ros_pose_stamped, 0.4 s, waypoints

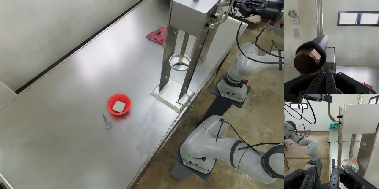R 168 -254 624, 7 96 -28, 100 -7 0, 30. L 187 -56 781, 98 -5 -17, -5 -100 1, 0. Camera 86 706 1198, 31 -42 -85, -81 -58 -1
right_pose: {position: {x: 0.1684, y: -0.2538, z: 0.6242}, orientation: {x: -0.587, y: -0.545, z: -0.439, w: 0.408}}
right_gripper: {position: 0.0300}
left_pose: {position: {x: 0.1869, y: -0.0564, z: 0.7812}, orientation: {x: 0.764, y: -0.016, z: 0.645, w: 0.018}}
left_gripper: {position: 0.0000}

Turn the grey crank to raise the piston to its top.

right_pose: {position: {x: 0.1684, y: -0.2538, z: 0.6243}, orientation: {x: -0.586, y: -0.546, z: -0.439, w: 0.408}}
right_gripper: {position: 0.0301}
left_pose: {position: {x: 0.1901, y: -0.0005, z: 0.7813}, orientation: {x: 0.767, y: -0.015, z: 0.642, w: 0.016}}
